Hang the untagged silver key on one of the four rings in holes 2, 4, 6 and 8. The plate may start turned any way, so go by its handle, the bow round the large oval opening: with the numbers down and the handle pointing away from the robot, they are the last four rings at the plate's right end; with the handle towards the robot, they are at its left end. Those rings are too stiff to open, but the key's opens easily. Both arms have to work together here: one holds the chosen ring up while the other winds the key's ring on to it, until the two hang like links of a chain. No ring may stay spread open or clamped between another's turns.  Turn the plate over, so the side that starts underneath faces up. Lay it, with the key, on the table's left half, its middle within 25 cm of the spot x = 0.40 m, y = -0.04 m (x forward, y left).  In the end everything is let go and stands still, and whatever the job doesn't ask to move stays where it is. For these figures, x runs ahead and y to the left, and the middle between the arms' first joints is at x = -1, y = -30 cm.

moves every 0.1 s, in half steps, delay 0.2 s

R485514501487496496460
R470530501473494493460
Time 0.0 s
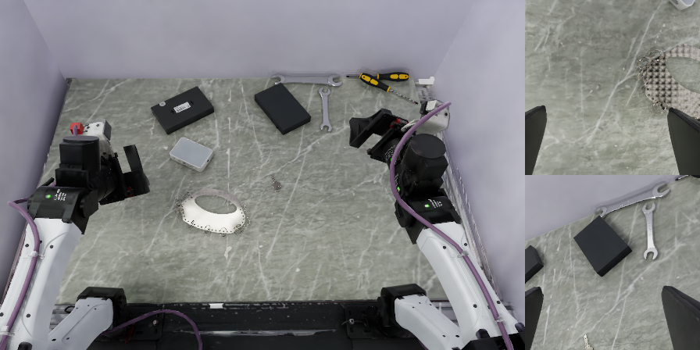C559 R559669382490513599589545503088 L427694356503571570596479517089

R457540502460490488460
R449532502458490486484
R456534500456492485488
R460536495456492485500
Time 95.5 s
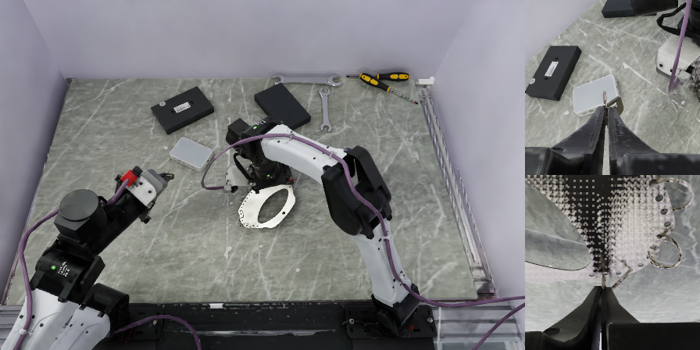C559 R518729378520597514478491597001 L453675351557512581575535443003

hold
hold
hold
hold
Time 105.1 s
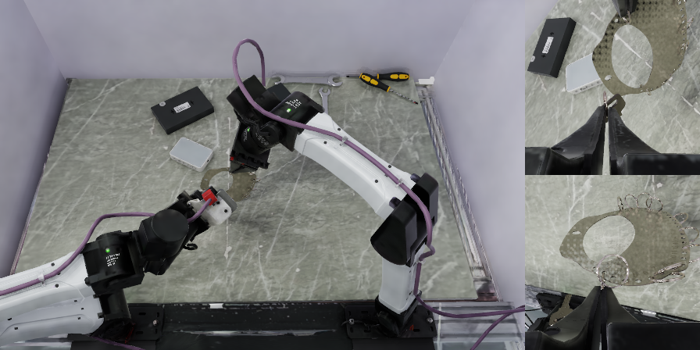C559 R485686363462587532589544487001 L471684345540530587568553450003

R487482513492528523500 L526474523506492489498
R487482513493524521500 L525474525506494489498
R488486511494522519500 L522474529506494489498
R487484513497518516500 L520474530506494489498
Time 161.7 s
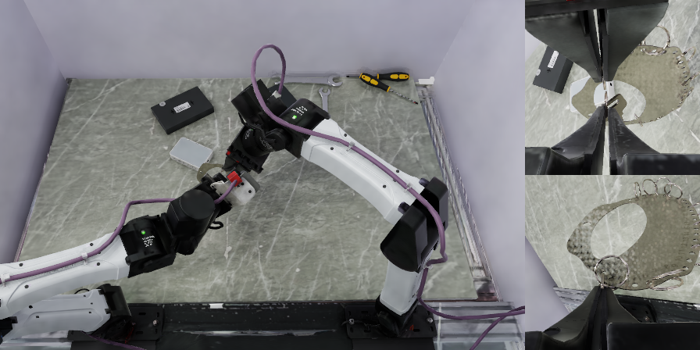C559 R482683363457583534577554466001 L478684356536528589570556455003

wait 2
R496500494
R493500489500496500500
R492500491
R496500494
R496500494
R496500494
R496500494
R496500494
R495500496
R495498496
R495498496
R495498496
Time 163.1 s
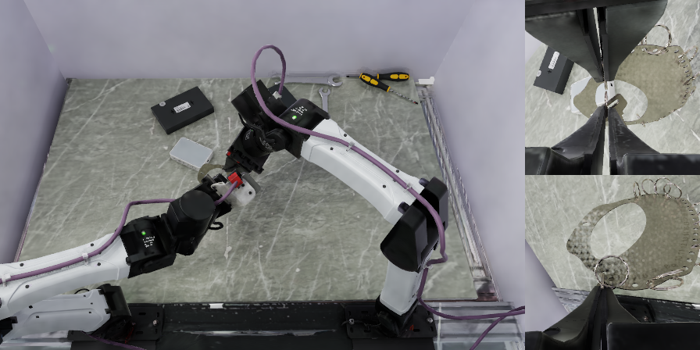C559 R482684363457584534577554465001 L479685356536528589569556454003

R495498496
R495498496
R495498496
R495498496
R495498496
R497498497
R497498497
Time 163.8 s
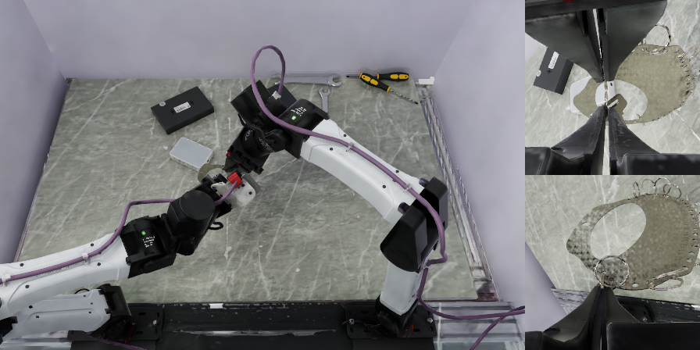C559 R482684363457584535577553466001 L478685356536528589569556454003

R497498497
R497498497
R497498497
R497498497
R497498497
R497498497
R496498499
R496498499
R501498503497502501500
R504498508
R507498511499504502500
R507498511 L502498501502494494498
R507498511 L503498499505486491498
R507498511 L502500501508476484498
R508500509 L502500501511466474498
R509500510 L504502501512464470498
R508500509 L502500501513462468498
R508500509 L500500500510468470498
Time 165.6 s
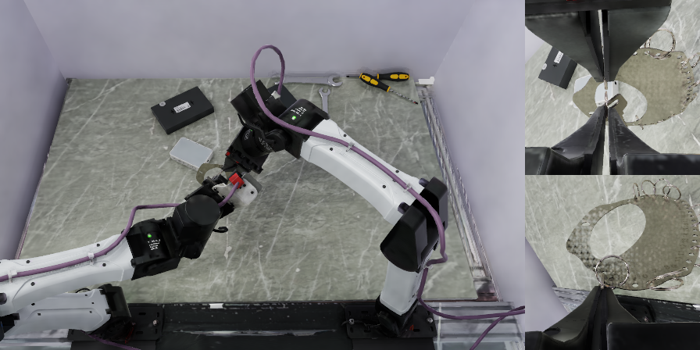C559 R482684363457583534577554466001 L478685356529524593574555462003

R506500506 L498500499509472473498
R504500506 L496500501507478479498
R505500504 L496500501505482485498
R505502504 L496502501504488489498
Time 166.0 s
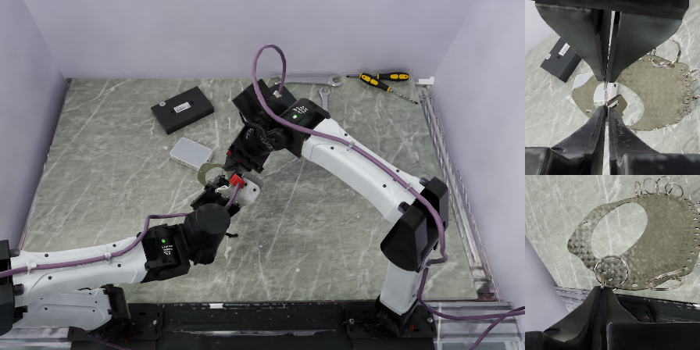C559 R482684363456583534577554466001 L479685356520517597584548474003

R506502502 L496502499503490492498
R506504502 L496504499502492494498
R504504501 L496504499501494496498
R504504501 L496506499501494498498
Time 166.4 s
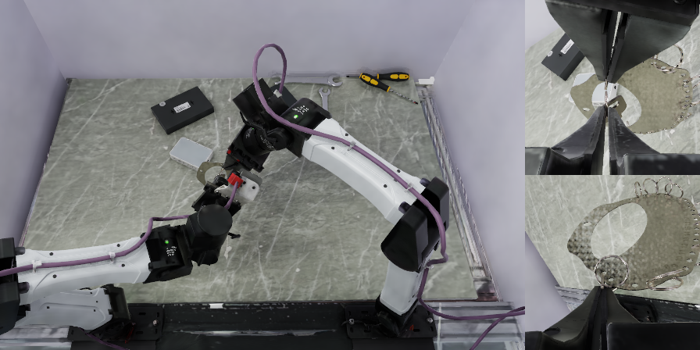C559 R482683363456583535576555466001 L479684356517515597586545478003

R504504501 L496506499
R504504501 L496508499
R504504501 L496508499
R502504501 L496508499
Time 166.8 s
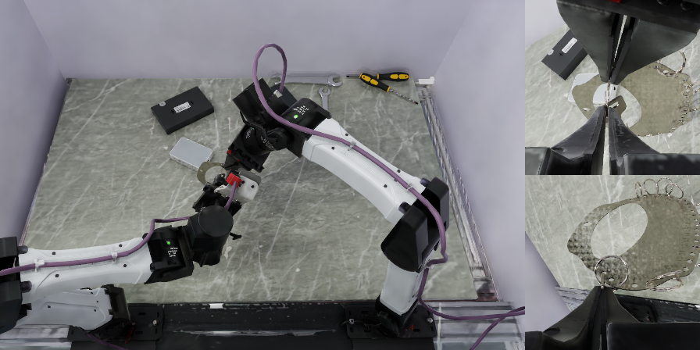C559 R482683363456583535576555466001 L479684356515513598588543481003

L496506499
L498506499
L498504499
R498498506 L500504500
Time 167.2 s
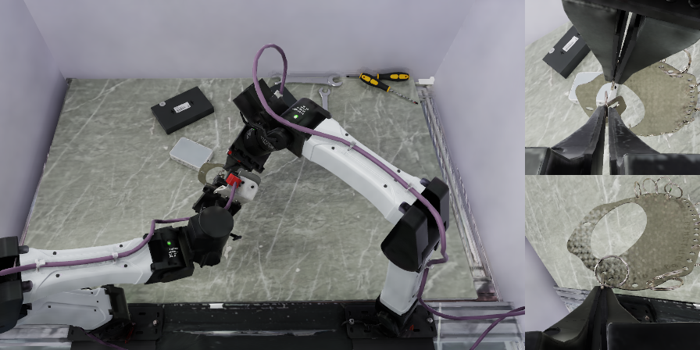C559 R483684363457584534577554465001 L479684356514513598589543482003

R498498506 L501504498
R498498506 L501504498
R496498505 L500504500
R497498503 L500504500
R497498503
R497498503
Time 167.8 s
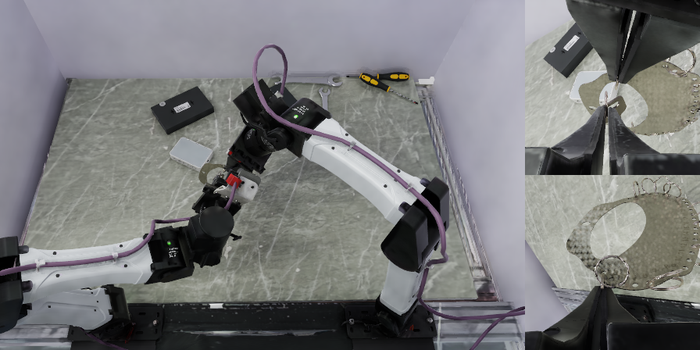C559 R483684363457584534577553465001 L479684356514513598588543482003

R497498503
R497498503
R497498503
hold
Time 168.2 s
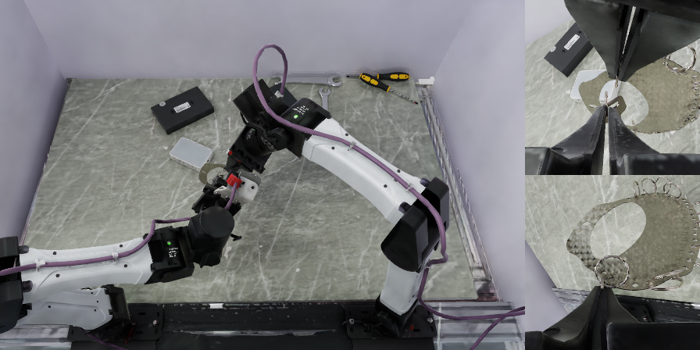C559 R483684363457584534577553465001 L478685356513514598588544482003

hold
hold
hold
hold
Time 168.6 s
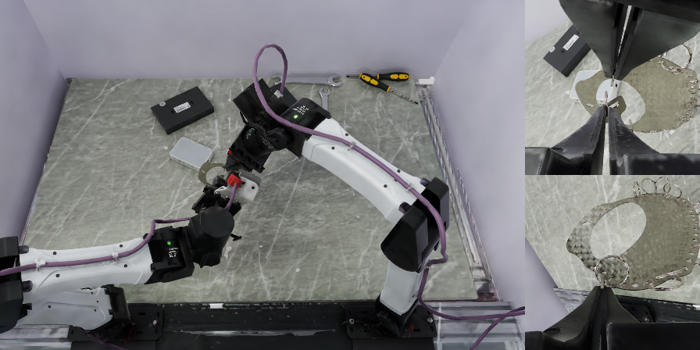C559 R483683363457583535577554465001 L479685356514514598588544481003

hold
L500500500501500498498
L503502499499500496498
L504502499
L507502498500500494498
L506502500500500494498
L504500499500500494498
L504498499501500492498
L504498499501500492498
L504498499501500492498
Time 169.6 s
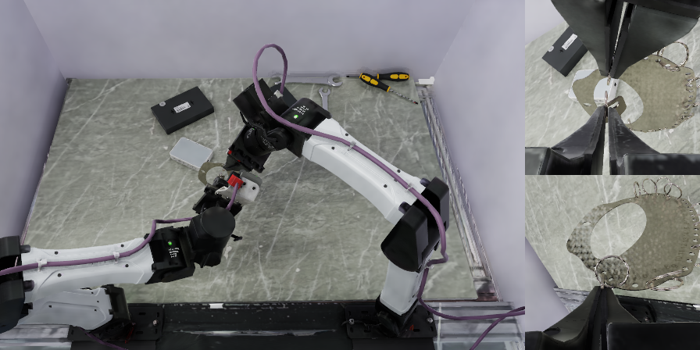C559 R483683363457583535577554465001 L479685356514514598588544481003

L504496499500500494498
L504496499500500494498
L503496499
L503496499
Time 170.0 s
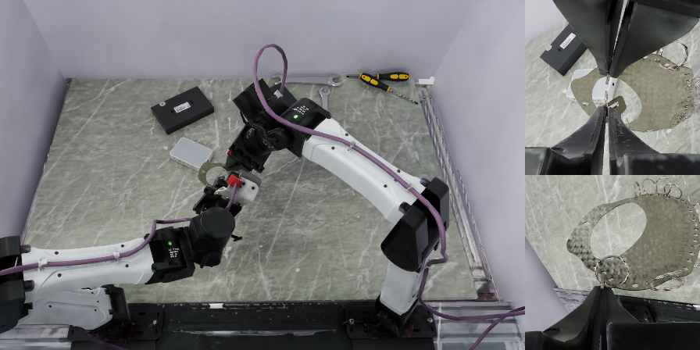C559 R483683363457583535577554465001 L479686356514514598588543481003

L503494499
L503496499
L503496499
L503496499
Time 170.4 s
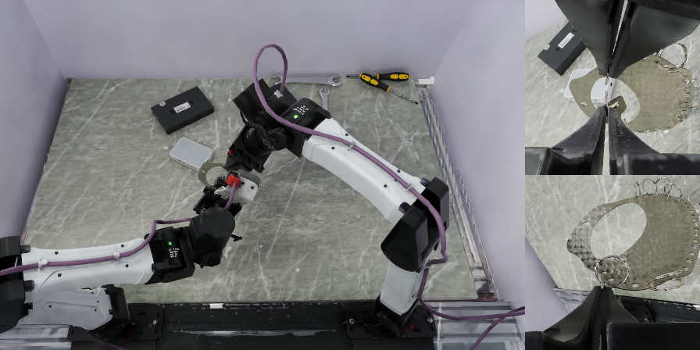C559 R483683363457583535577554465001 L479686356515514598589541481003

L500496500
L500496500
L500496500
L500496500
L500496500
L500496500
L500496500
L500496500
L500496500
L500496500
L500496500
hold
L499496502501500503498
L497496501503500505498
L497496501502500507498
L497494501503500509498
L497496501501500509498
L497496501502500507498
L497496501
hold
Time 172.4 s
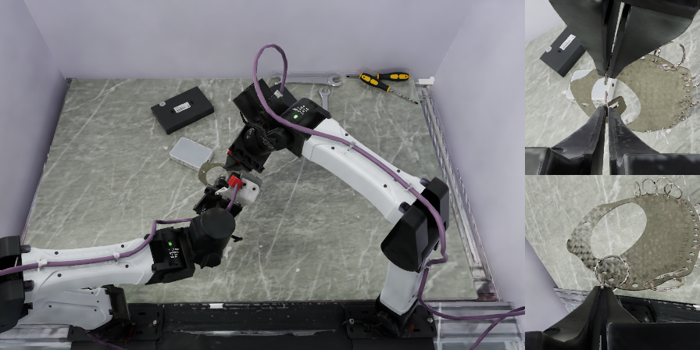C559 R483684363457583535577554465001 L479685355515514598588543480003

hold
hold
R496500494500498500500
R493500489501496498500
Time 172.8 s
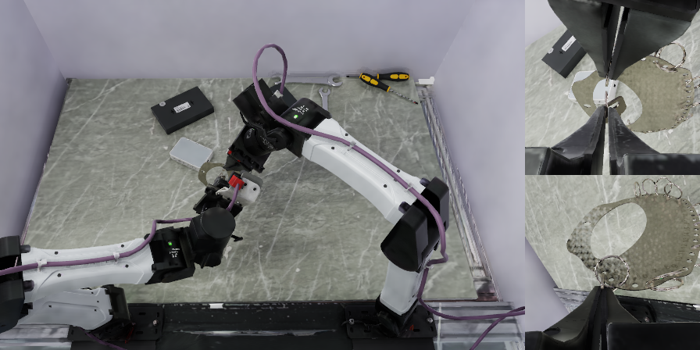C559 R483684363457583535577554465001 L479685355515514598587545480003

R491500489501494498500
R493500489
R493498489
R497496491
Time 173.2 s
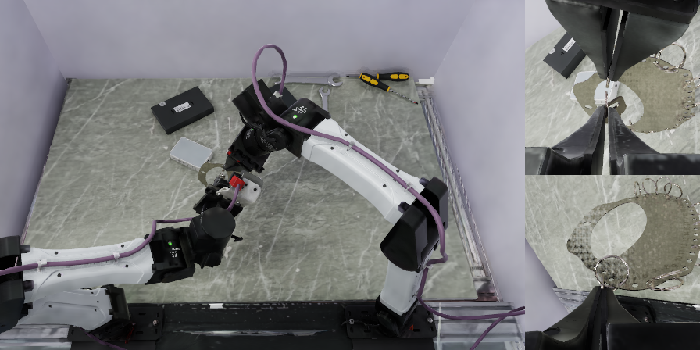C559 R482684363457584534577554465001 L479685356515514598587546480003

R497494491
R497494491
R497494491
R496496492
R498496493
R497496495
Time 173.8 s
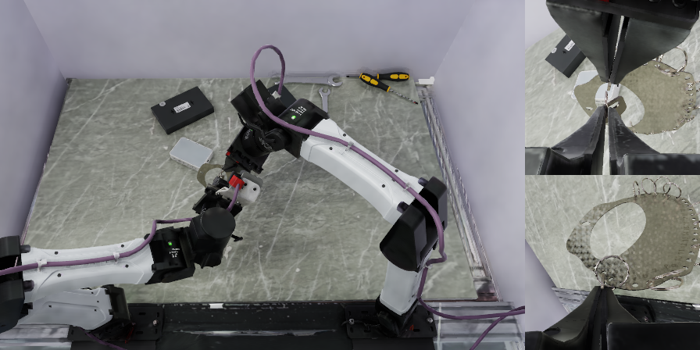C559 R482684363457584534577554466001 L479685356514514598587546481003

R497496495
R499498497
hold
hold
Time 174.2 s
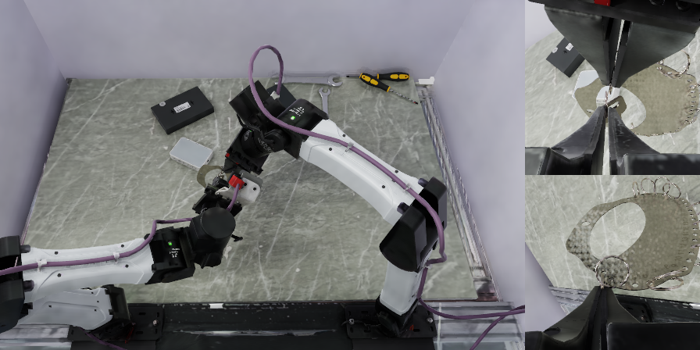C559 R482684362457584534578553467001 L479685356514514598587546482003

hold
hold
hold
hold
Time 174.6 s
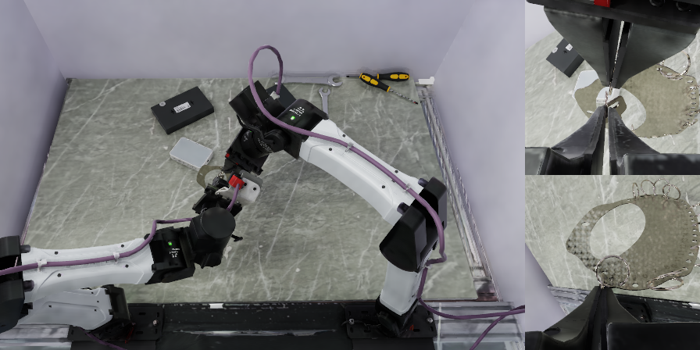C559 R482684362457584534578553467001 L479685356514514598587546482003

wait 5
R501498504499504502500
R502498507499506504500
R503498509497506503500
R503498509497508503500
R503498509497508503500
R503498509499508504500
R502498507499508504500
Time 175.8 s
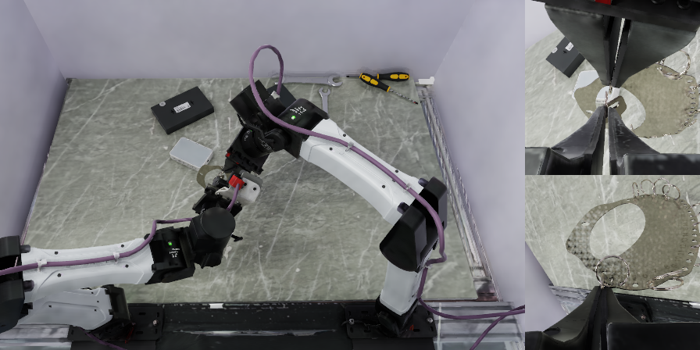C559 R482684362457584533578553467001 L479685356514514598587546481003

R502500507499508504500
R502498507499506502500
R500498506
R501498504
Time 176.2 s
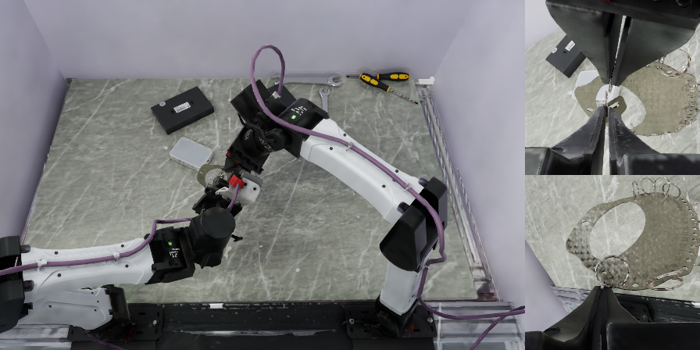C559 R482684362457584534577553465001 L479685356514514598587546481003

hold
R505502497 L496500501
R508506496 L496500501
R508506496 L496500501
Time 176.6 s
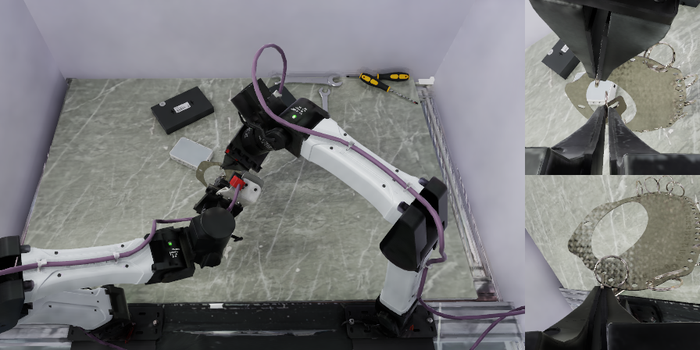C559 R481683364456583535575555464001 L480685355516514598587545479003

R508506494 L496500501
R508504494 L496500501
R506504494 L496500501
R506504496 L496500501
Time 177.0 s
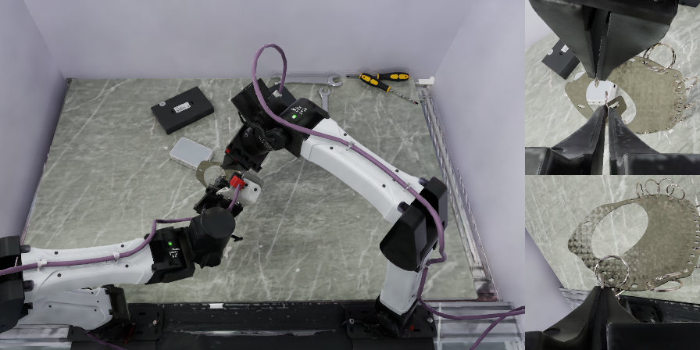C559 R481683364456583535575555464001 L480685355516514598587545479003

R503502497 L496500501
hold
hold
hold
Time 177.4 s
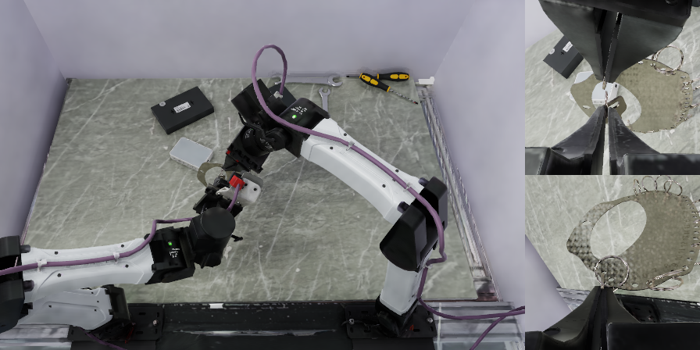C559 R482684363457584534576554463001 L479685356515514598587546480003

hold
R497498497
R492498491500498500500
R494498492
R496498494
R496500494
R496498494
R496498494
R496498494
R496500494
R496498494
R497498497
R497498497
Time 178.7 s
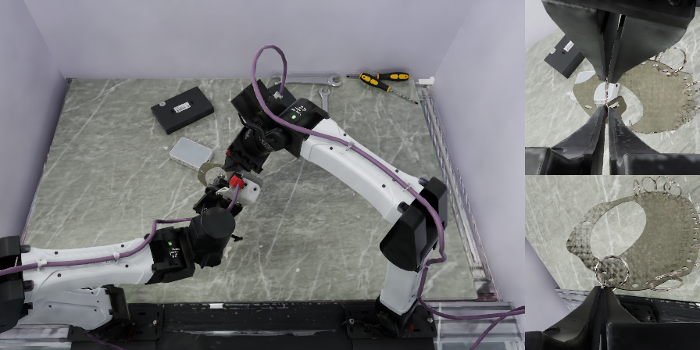C559 R482684363458584534576554463001 L479685356514514598587546481003

R497498497
R497498497
hold
hold
hold
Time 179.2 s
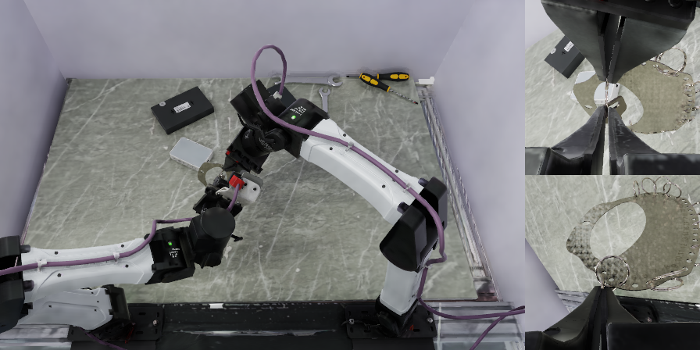C559 R482684363458584535576553464001 L479685356514514598587545481003

hold
R499504497
R499504497
R499504497
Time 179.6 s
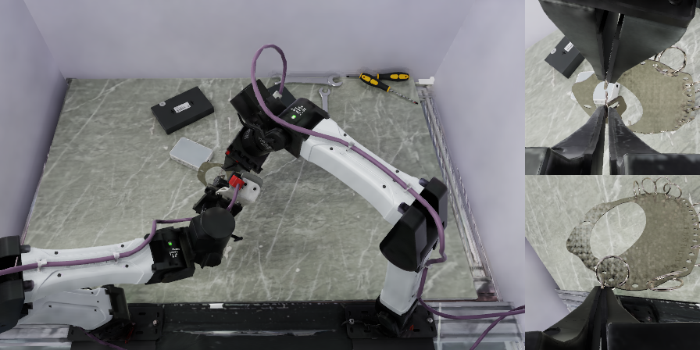C559 R482683363458584535576554464001 L479685356514514598587545481003

R498504499
R499504497
R499504497
R499504497
R499504497
R499504497
R499504497
R497504497500496500500
R497504497
R497504495
R497504495500496500500
R506506506506498496500
R508504509506500496500
R507504511506500496500
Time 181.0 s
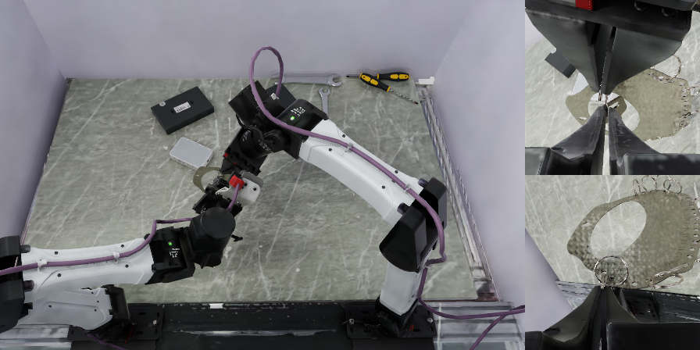C559 R480683361455584532576554465001 L479685356514514598587546481003

R509504511506502496500
R508504509506502496500
R508504509505502497500
R508502509
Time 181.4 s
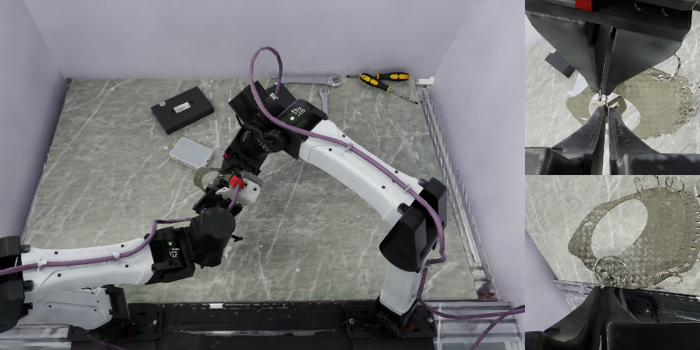C559 R480683361455584532577554466001 L479685356514514598587546481003

R508500509
R506498506 L502496501
R506498506 L502494501
R506498506 L502494501
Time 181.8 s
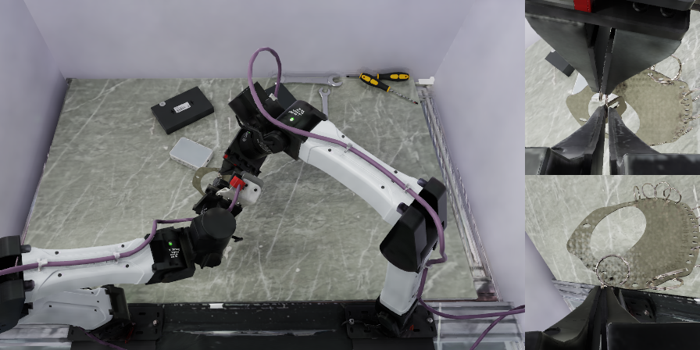C559 R480684361455583532577554467001 L479686355514515598586547480003

R504496506 L499494502
R503496503 L499494502
R502494501 L499496502
R501496498
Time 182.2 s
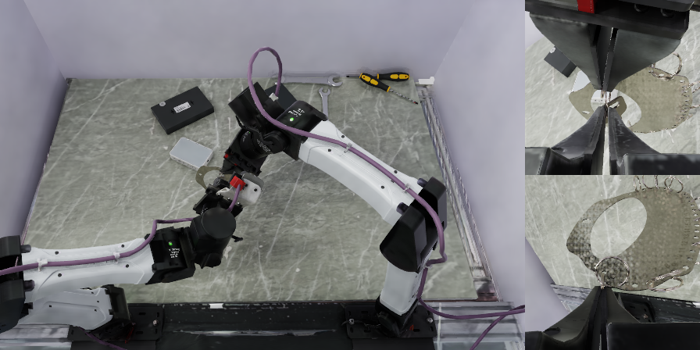C559 R481684362456584533577554467001 L479686355515515598586546480003

R501496498
hold
hold
hold
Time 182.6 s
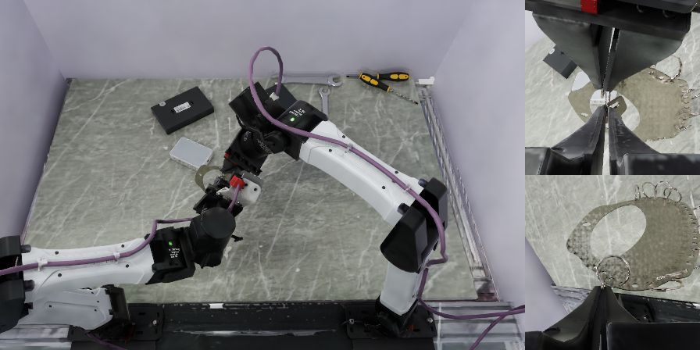C559 R481684362456583534577554467001 L479685356515514598587546480003

hold
hold
hold
hold
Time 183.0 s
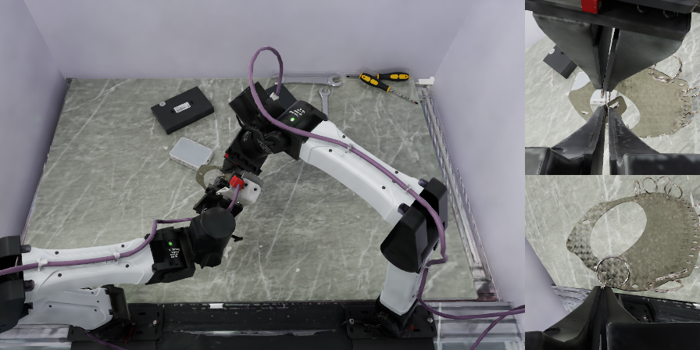C559 R481684362456583534577554467001 L479685356515514598587546480003

hold
hold
hold
hold
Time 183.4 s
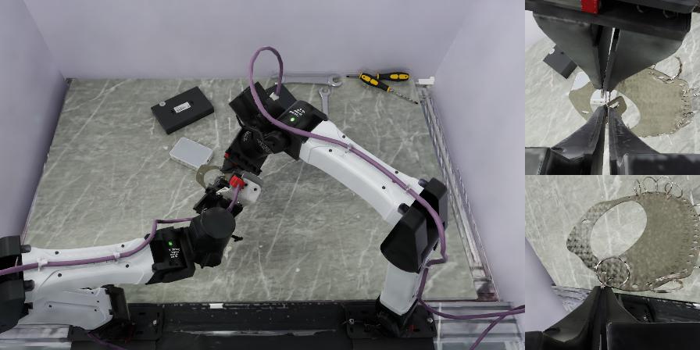C559 R481684362456583534577554467001 L479685356515514598587545480003

hold
hold
hold
hold
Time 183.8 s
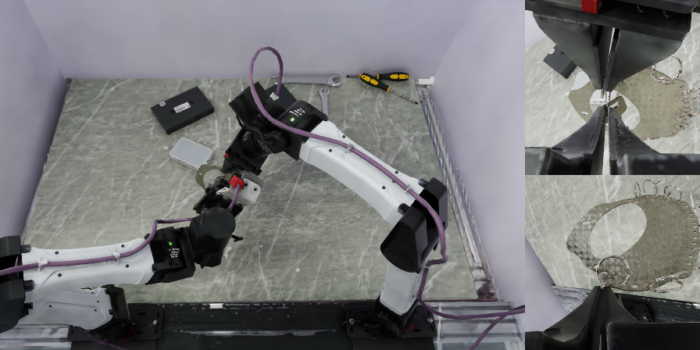C559 R481684362456583534577554467001 L479685356515514598587545480003

hold
hold
hold
hold
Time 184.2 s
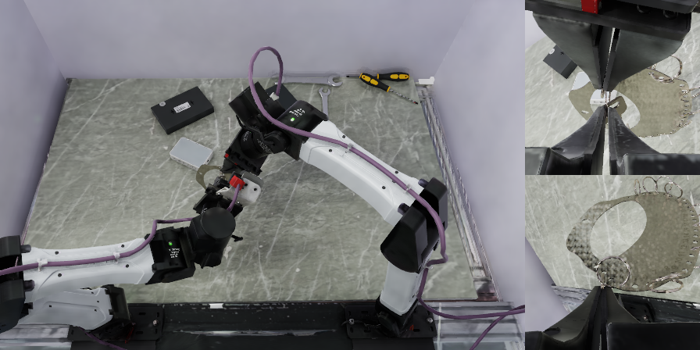C559 R481684362456583534577554467001 L479685356515514598587545480003

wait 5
R501500503498502499500
R504500506
R508500509498506499500
R508498513498508499500
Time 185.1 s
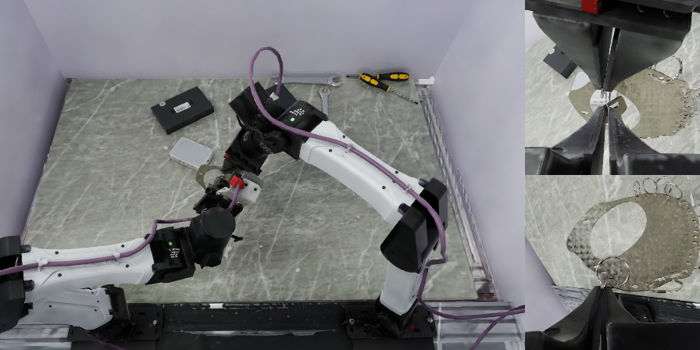C559 R481684362456583534577554467001 L479685356515514598587545480003

R508500513498508499500
R508500513500506500500
R506500513501506498500
R506500513503506499500
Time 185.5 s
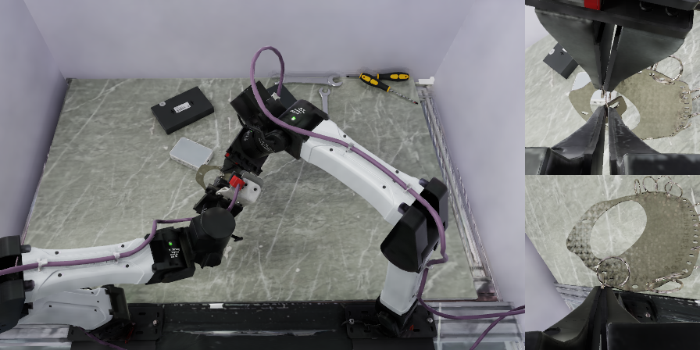C559 R481684362456583533576554465001 L480685356515514598587545480003

R506500513503506497500
R506500513503506497500
R507500511503506497500
R505500510
R505500510
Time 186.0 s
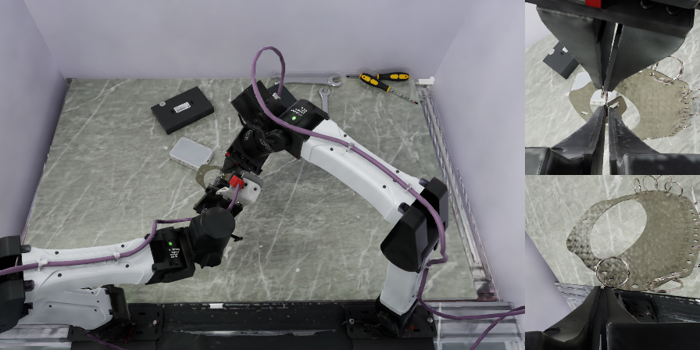C559 R481684362455583532576554465001 L480685356515514598587545480003

R505500510
R505500510
R504500508
R503500505
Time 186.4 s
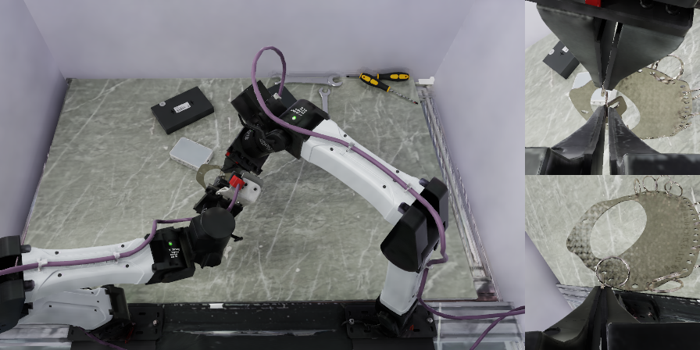C559 R482684362456584533576554464001 L480685356515514598587545480003

hold
hold
R492496499
R487494500500496506500 L503504499
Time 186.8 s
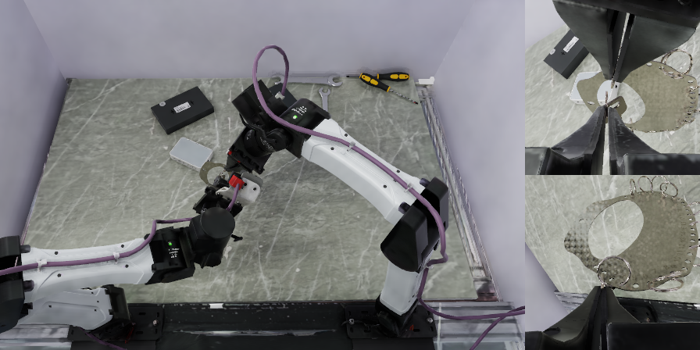C559 R483684363459584535576552462001 L479685356514513598587545481003

R487494500500496506500 L503504499
R487494500500496506500 L503504499
R487494500501496504500 L502504501
R489494501 L502504501
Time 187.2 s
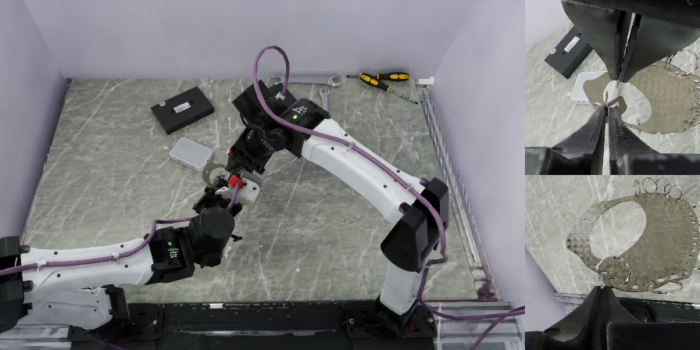C559 R484684363460585535577552462001 L479684356514513598587545481003

R491496501 L502504501
R494502500 L503504499
R496506501 L503504499
R498506499
